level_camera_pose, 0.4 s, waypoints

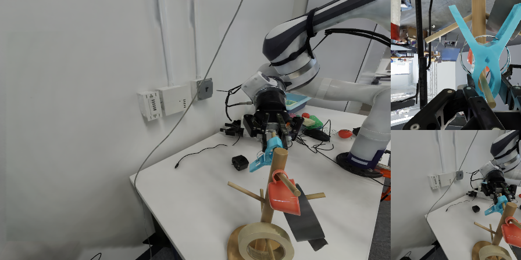R 157 196 289, -27 30 -91, 96 0 -29, 34. Camera 517, -3 45 89, 100 6 0
R539549322473530409596500471034

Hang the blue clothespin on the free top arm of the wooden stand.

R539549322473530409596500471054
